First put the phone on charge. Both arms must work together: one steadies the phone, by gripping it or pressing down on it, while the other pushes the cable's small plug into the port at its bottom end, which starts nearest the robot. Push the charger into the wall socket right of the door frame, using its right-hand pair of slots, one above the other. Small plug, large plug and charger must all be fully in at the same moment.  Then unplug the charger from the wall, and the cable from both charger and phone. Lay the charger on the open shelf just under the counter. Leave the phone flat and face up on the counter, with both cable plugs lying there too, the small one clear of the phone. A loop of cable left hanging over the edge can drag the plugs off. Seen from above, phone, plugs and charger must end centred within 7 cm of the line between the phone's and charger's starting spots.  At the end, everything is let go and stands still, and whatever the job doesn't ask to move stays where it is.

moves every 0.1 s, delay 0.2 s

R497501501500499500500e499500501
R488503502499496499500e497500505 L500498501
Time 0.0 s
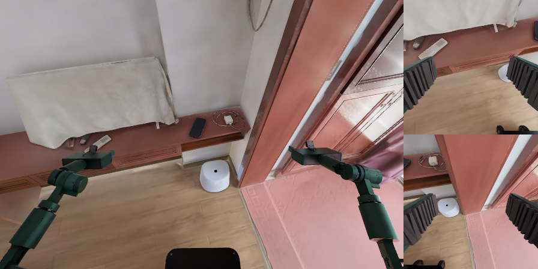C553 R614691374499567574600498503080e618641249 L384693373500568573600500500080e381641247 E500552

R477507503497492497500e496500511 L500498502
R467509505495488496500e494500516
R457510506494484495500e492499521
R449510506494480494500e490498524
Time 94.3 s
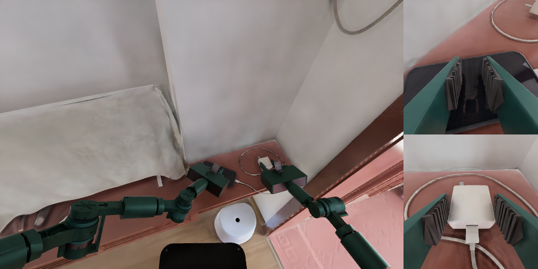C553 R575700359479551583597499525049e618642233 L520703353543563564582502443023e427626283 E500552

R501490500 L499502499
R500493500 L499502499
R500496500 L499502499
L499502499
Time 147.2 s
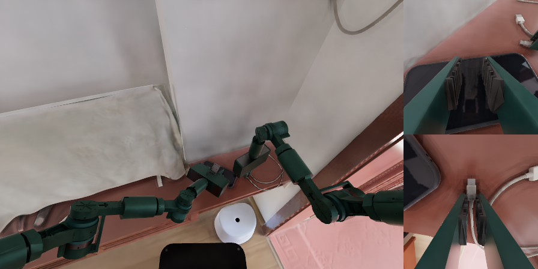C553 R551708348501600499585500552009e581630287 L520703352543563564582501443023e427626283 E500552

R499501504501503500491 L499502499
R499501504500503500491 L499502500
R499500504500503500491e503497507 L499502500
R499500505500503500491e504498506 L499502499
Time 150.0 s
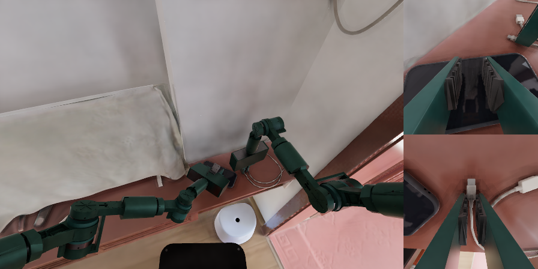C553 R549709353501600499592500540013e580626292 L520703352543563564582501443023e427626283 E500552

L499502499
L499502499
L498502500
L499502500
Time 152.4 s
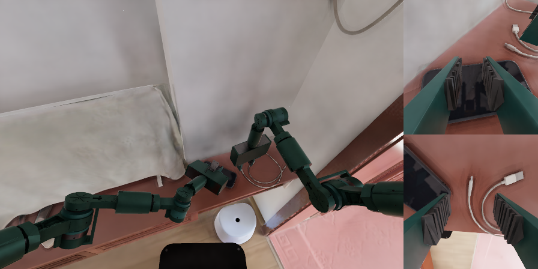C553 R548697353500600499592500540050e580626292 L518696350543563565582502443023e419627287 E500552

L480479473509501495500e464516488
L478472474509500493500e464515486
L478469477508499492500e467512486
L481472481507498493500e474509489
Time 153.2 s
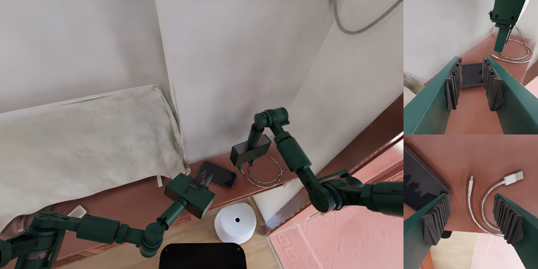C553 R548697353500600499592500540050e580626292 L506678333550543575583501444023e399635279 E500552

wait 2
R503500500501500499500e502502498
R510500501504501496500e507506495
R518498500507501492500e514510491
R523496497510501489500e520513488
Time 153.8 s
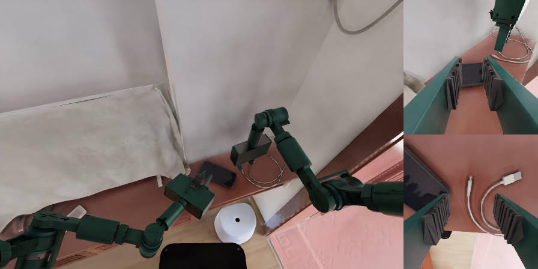C553 R550696353503600502592497539050e582627291 L506678333550543575583501444023e399635279 E500552

R525494493513501489500e526516484
R521491487515499489500e530517480
R517490479516498490500e533516479
R511490470515497494500e535514477
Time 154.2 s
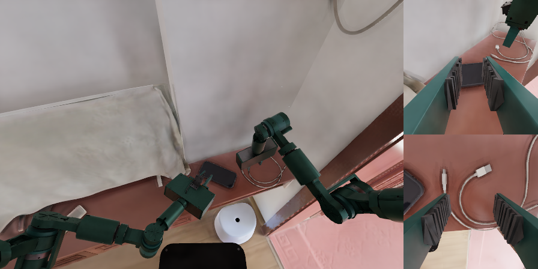C553 R560693351519596521590474535050e592633285 L506678334550543575583501444023e399635279 E500552

R505490461514496497500e536512476
R501490454512495500500e535509477
R501491451510494502500e534507479
R500491451507495504500e530504481
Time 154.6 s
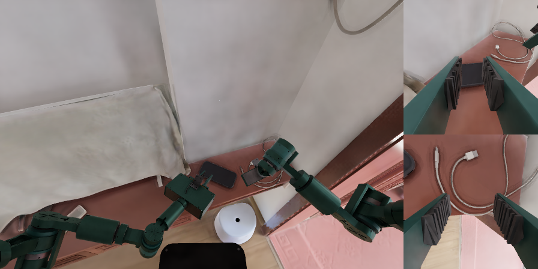C553 R562688335522588542587463532050e606638276 L506678334550543575583501444023e399635279 E500552

R500493456504496505500e524502484
R501495466502497504500e518501488
R501498480e510501493
R501499493e504500498
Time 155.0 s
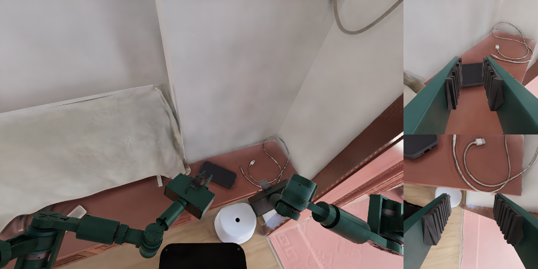C553 R562685315514586550587466535050e617639269 L506678334550543575583501444023e399635279 E500552

hold
hold
hold
hold
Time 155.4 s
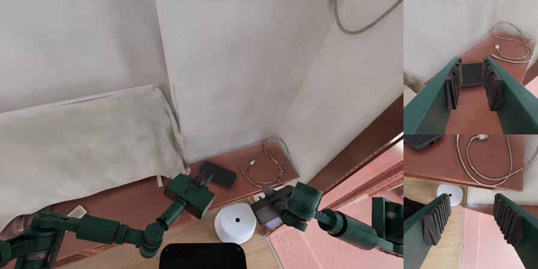C553 R563685314514586550587466535050e621639267 L506678334550543575583501444023e399635279 E500552

R509504498502500499500e510499498
R533511494506500495500e530496494
R562518486510499490500e553490490
R582518477513496488500e570480488
R592513468513492488500e579468488
R590504461510488490500e578457489
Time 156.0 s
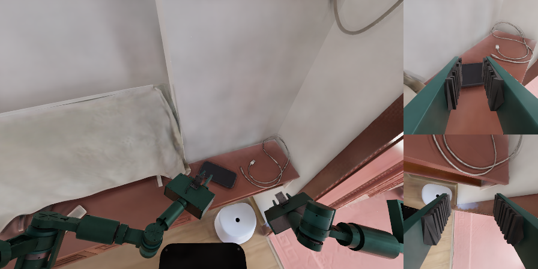C553 R586690309522575563582451530050e639633265 L506678334550543575583501444023e399635279 E500552

R581496457506485494500e571450493
R567490456502485497500e558449498
R550488462499487498500e541457501
R530492476498492499500e523473502
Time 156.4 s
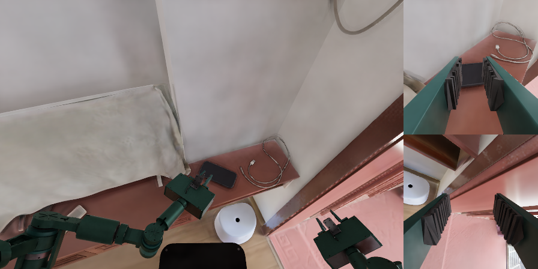C553 R621689292515566574570440539050e666617262 L506678334550543575583501444023e399635279 E500552

R511497490499497500500e508489501
R502500498
hold
hold
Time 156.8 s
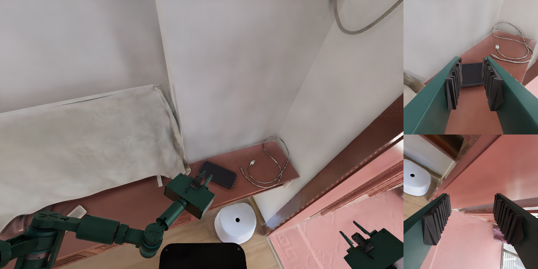C553 R628687286510567574567441545050e675607262 L506678334550543575583501444023e399635279 E500552

hold
R507498505501500498500e502497502
R527492516505499494500e509486507
R551481531509498489500e516471514
R571468544512497485500e521456519
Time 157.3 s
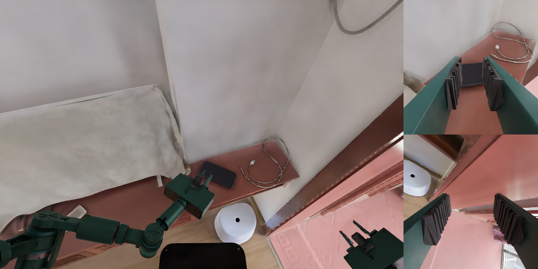C553 R633686288511564576565438544050e677603264 L506678334550543575583501444023e399635279 E500552

R584452554516496481500e523443522
R589435560518495479500e520435521
R587419562518494478500e516427520
R579407559518493477500e509424517
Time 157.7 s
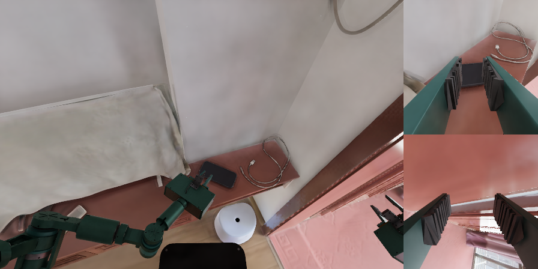C553 R667666311521541589543415530050e684581272 L506678334550543575583501444023e399635279 E500552

R567401552517493478500e503426513
R552403543515493480500e497432508
R538413534512494483500e494442505
R524432524509495488500e493457502
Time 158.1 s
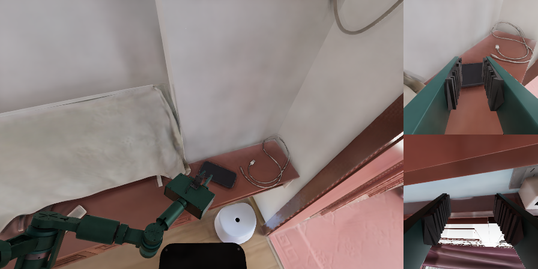C553 R696625334519511598511401509050e687553278 L506678334550543575583501444023e399635279 E500552

R512460512505497493500e495475501
R504485504502499497500e498491500
R501498501
hold
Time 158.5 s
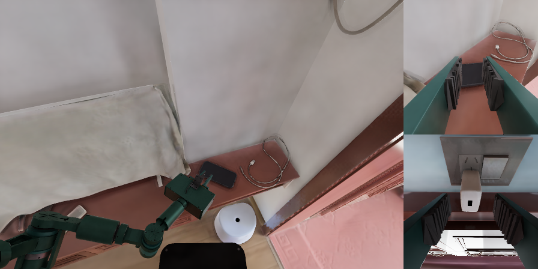C553 R703605340515500599499400500050e685538279 L506678334550543575583501444023e399635279 E500552

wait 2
R500500501
R501500502
R501501504
R500501507
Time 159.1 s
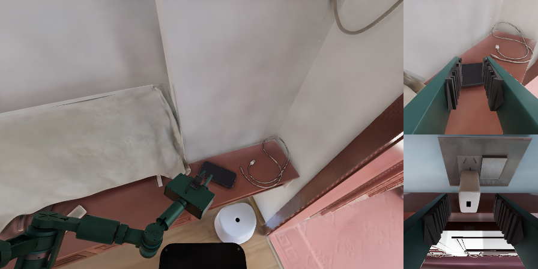C553 R703605341515500599499400500050e685538279 L506678334550543575583501444023e399635279 E500552

R500500505
R501500504
R501501505
R500501505
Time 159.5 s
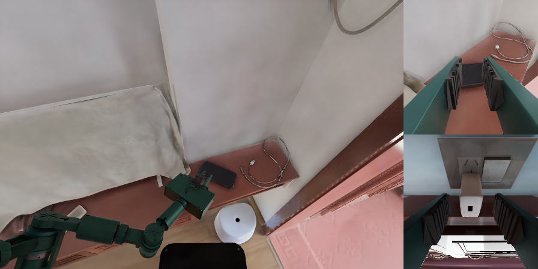C553 R702606343514500599500400500050e685538279 L506678334550543575583501444023e399635279 E500552

R500501505
R501501505
R501500504
R501500504
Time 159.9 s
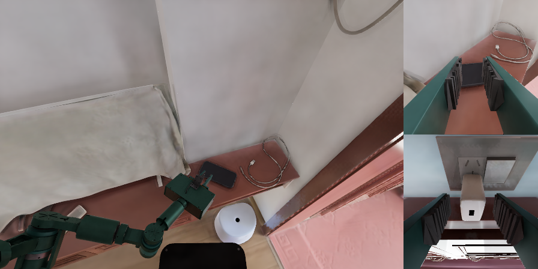C553 R702606345514500599500400500050e685538279 L506678334550543575583501444023e399635279 E500552

R500501504
R500501504
R501500503
R501500503
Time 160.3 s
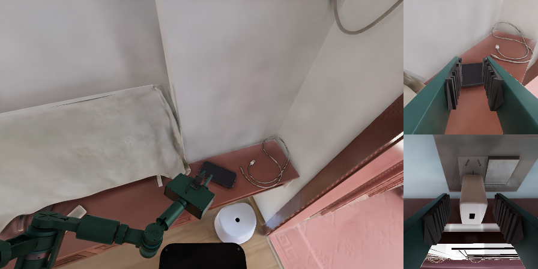C553 R702606347514500599500400500050e685538278 L506678334550543575583501444023e399635279 E500552

R500501504
R500501504
R501500504
R501500503
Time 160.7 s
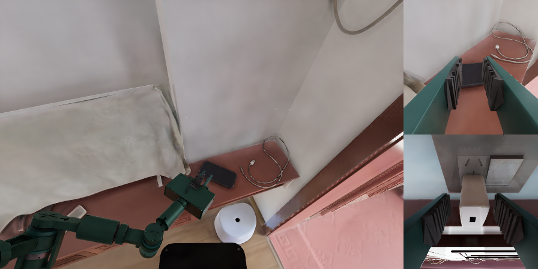C553 R703607348514500599499400500050e685538278 L506678334550543575583501444023e399635279 E500552

R500501502
R500500502500500500460
R500500501500500500460
R500500500500500500460
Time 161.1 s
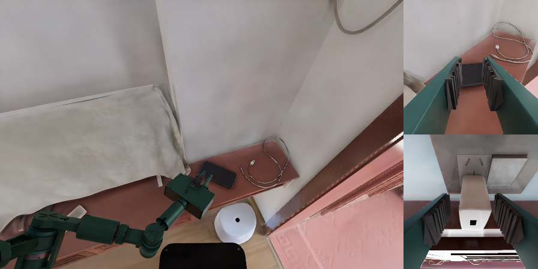C553 R703606350514500599500400500035e685538278 L506678334550543575583501444023e399635279 E500552

R500501500500500500471
R500501500500501500473
R500500500500501500473
R501500500500500500473
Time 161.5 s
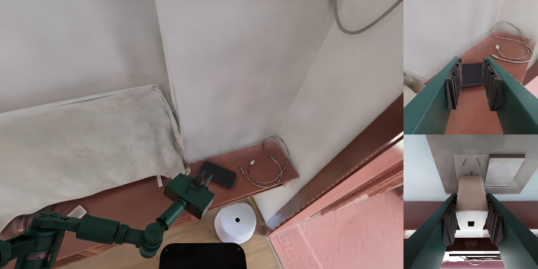C553 R703606350514499599499400499028e685538278 L506678334550543575583501444023e399635279 E500552

hold
hold
hold
hold
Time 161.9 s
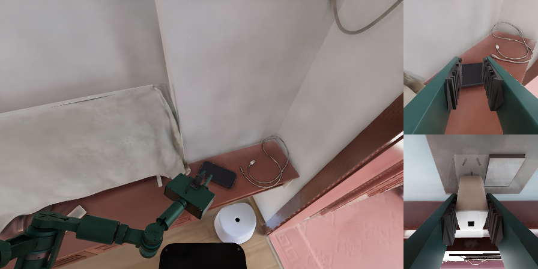C553 R703606350514499599499400499028e685538279 L506678334550543575583501444023e398635279 E500552

R501500498
R501500497
R501500496
R502500494
R502500492
R503501491
R503501493
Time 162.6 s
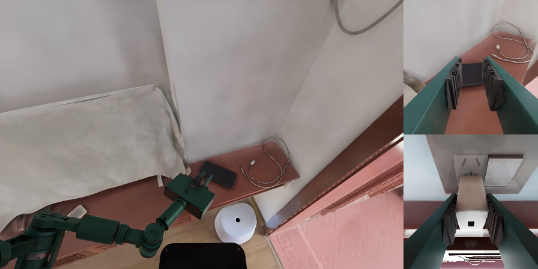C553 R703606348514499599499400499028e685538278 L505678334550543575583501445023e399635279 E500552

R502500493
R502500492
R502500492
R501500495
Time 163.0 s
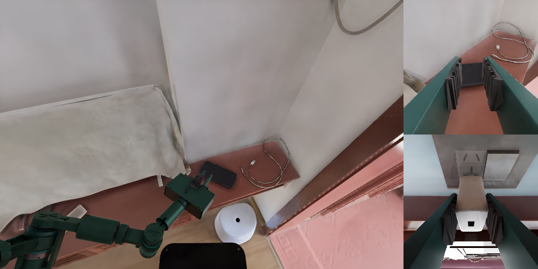C553 R705606344515499599499400499028e685538279 L506678334550543575583501444023e399635279 E500552

R500500496
R500501495
R500501495
R500500495
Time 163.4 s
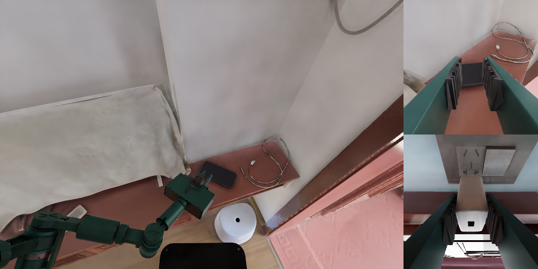C553 R705606343515499599499400499028e685539279 L506678334550543575583501444023e399635279 E500552

R501500495
R501500496
R500500496
R500500496
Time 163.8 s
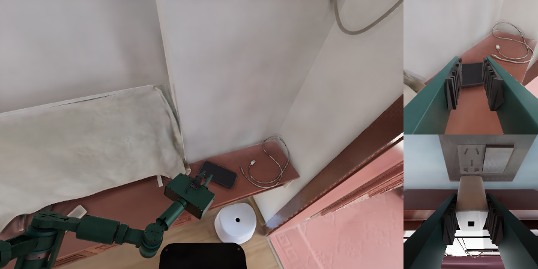C553 R706606341515499599499400499028e685539279 L506678334550543575583501444023e399635279 E500552

R500500496
R500500495
R500500495
R499500496
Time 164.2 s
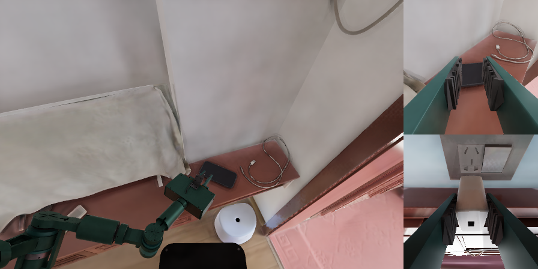C553 R706606340515499599499400499028e685540279 L506678334550543575583501444023e399635279 E500552

R500500496
R500500498
hold
hold
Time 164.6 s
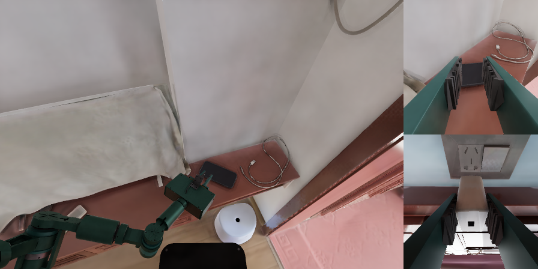C553 R706606339515499599499400500028e685540279 L506678334550543575583501444023e399635279 E500552

hold
R500508498498501500490e500502499
R500528496493503499490e501508500
R499553491486506498490e503516500
R494576483479508498490e503522499
R485593474474507500490e504527497
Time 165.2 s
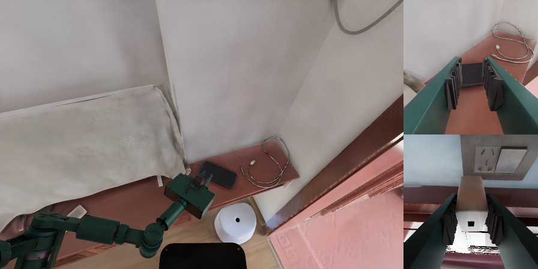C553 R705618337519510598497401511028e686544279 L506678334550543575583501444023e399635279 E500552

R473602462470505502490e504531495
R460603451468502504490e503533494
R446596444468499508490e503533492
R436584440470497510490e502531490
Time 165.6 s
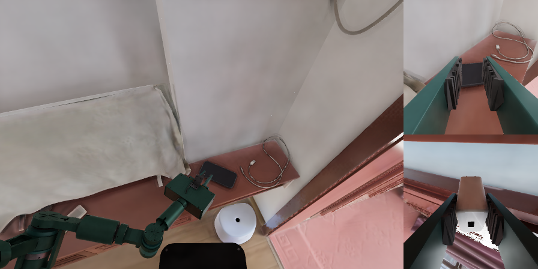C553 R691666319525556579500419558028e687558277 L506678334550543575583501444023e399635279 E500552

R433567442474495511490e502529488
R437548450480494511490e501523488
R449532460485495510490e501518490
R469517476491497506490e500510494
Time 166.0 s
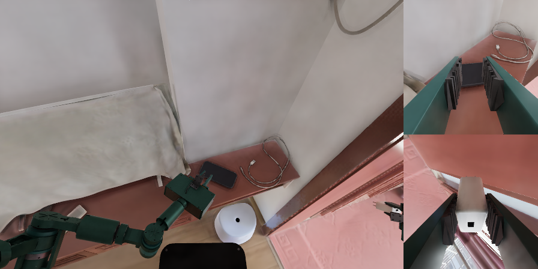C553 R667691297511582556504443582028e688567274 L506678334550543575583501444023e399635279 E500552

R489505491497499502490e500504497
R498501499
hold
hold
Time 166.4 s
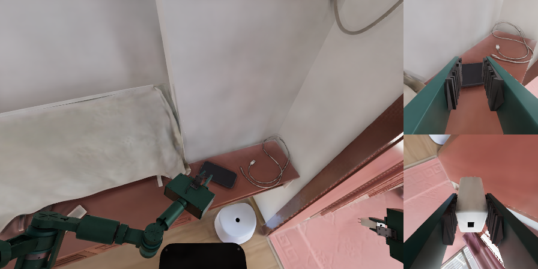C553 R658696291505587550505450586028e688571272 L506678334550543575583501444023e399635279 E500552

hold
R498503499e500503498
R494511498499500502490e500509495
R486521497498500504490e499516492
R478530497497501506490e498524488
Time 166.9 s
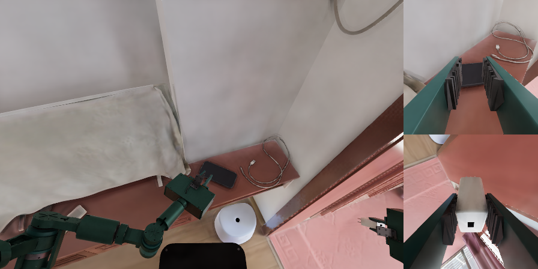C553 R657699291503587549506451587028e688575270 L506678334550543575583501444023e399635279 E500552

R470537497496502509490e496531484
R463542496495503511490e493537481
R455544498495504512490e489542478
R447544502496506515490e485546475
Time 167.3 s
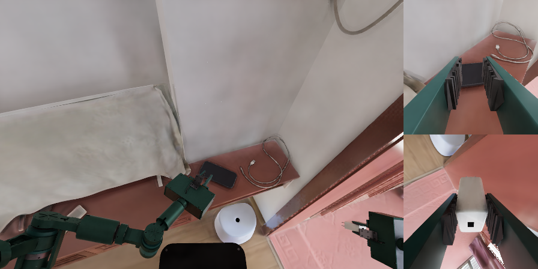C553 R646713291494589544513457589028e685586265 L506678334550543575583501444023e399635279 E500552

R441542504496508518490e480547473
R436537509497509519490e475548471
R433530514499510521490e470547470
R434522519501512522490e465545469
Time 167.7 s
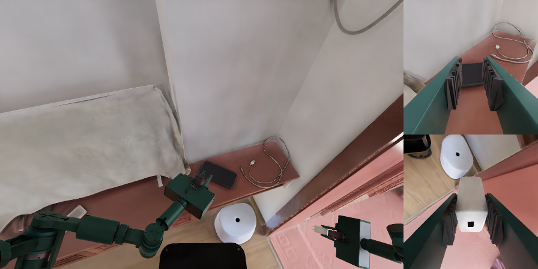C553 R622731293476588541531467589028e677605254 L506678334550543575583501444023e399636279 E500552

R439515523502514523490e461542469
R444508527503516523490e457539470
R454502528505518521490e455534471
R464497529507519520490e453530472
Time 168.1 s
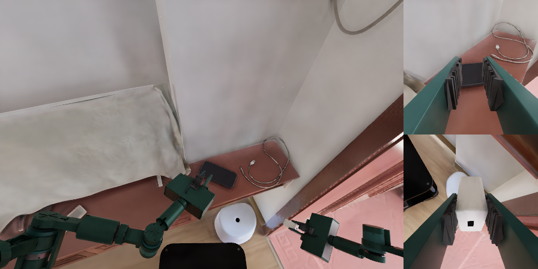C553 R596739302458576549557480579028e661623241 L506678334550543575583501444023e399636279 E500552

R475494527507520518490e454525476
R486493524507520515490e456520479
R494493519507520513490e457516481
R500494514507519510490e461512484
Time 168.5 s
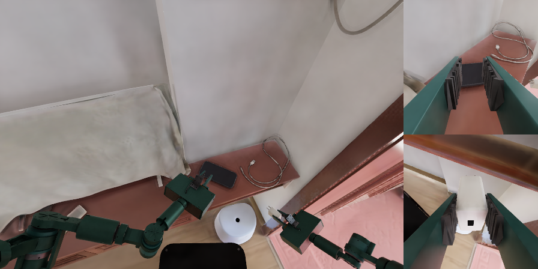C553 R584736315458555572584493554028e641635230 L506678334550543575583501444023e399636279 E500552

R505495508506516507490e467509487
R506496504504514506490e473506490
R505498501503510504490e480504493
R503499500502506502490e489502497
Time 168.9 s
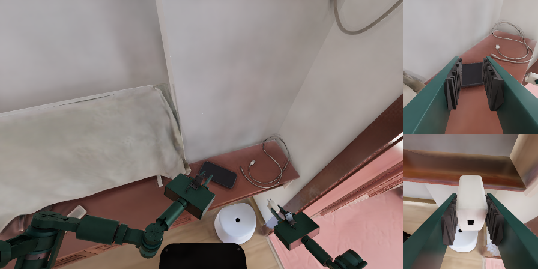C553 R586735318470547583594498535028e629638225 L506678334550543575583501444023e399636279 E500552

Re496501499
hold
hold
hold
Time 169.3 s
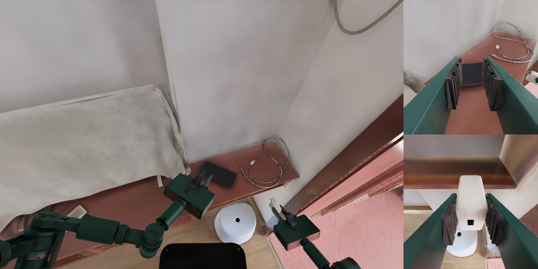C553 R587735318473545585595499530028e624640226 L506678334550543575583501444023e399636279 E500552

hold
R497503510e497503508
R490507535e489509530
R482508562e480512553
R476504576e476510565
R476498572e477504562
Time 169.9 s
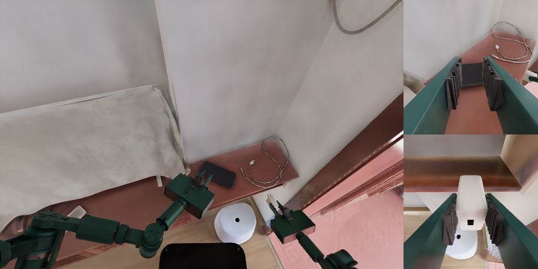C553 R582738336474545585596499529028e619642239 L506678334550543575583501444023e398636279 E500552

R484495549e484500542
R493496520e494500516
R498499504
hold
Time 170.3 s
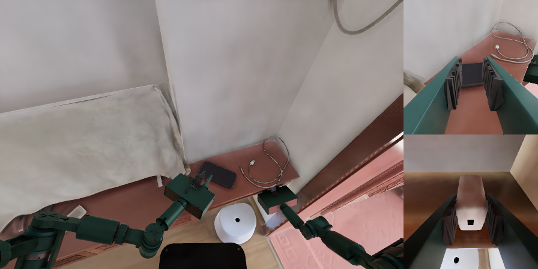C553 R577737353474544586596499529028e614643254 L505678334550543575583501444023e399636279 E500552

hold
hold
hold
hold
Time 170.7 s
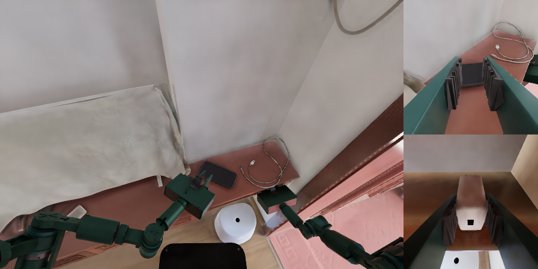C553 R577737352474545586596499529028e613643255 L506678334550543575583501444023e399636279 E500552

R500502500
R500504500
R500503500
R500503501
R500504501
R500502501
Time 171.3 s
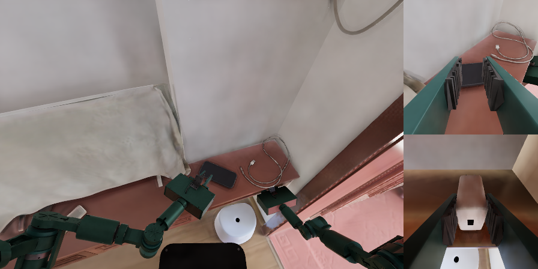C553 R576738352474545586595499530028e612643256 L506678334550543575583501444023e399636279 E500552

R500503500
R500504500
R500503501
R500501501500500500527
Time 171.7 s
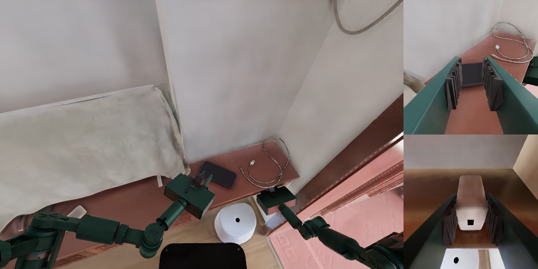C553 R576740352474545586596499530028e611643259 L506678334550543575583501444023e399636279 E500552

R500500500500500500527
R500500500500500500521
R500500500500500500510
hold
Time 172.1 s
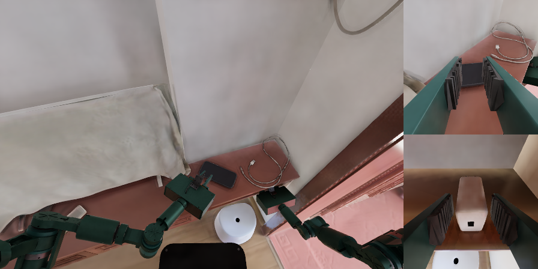C553 R576740352474544586595499530053e610643260 L506678334550543575583501444023e399636279 E500552

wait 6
R502501495e503501494
R507501482e509503479
R513501466e516503462
R518499452e521501449
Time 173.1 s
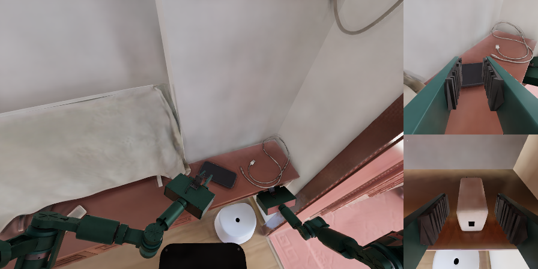C553 R576739350473543586595500530054e612643255 L505678334550543575583501444023e399636279 E500552

R519495445500500499500e524497442
R517491443e523492442
R514487448e522488446
R511487458e518488457
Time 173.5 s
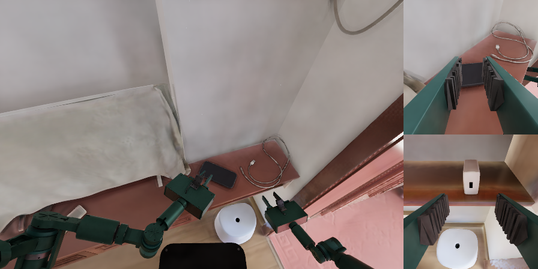C553 R584736325474543586595499530054e621641233 L506678334550543575583501444023e399636279 E500552

R507493472e511491473
R502497490e504496489
hold
hold
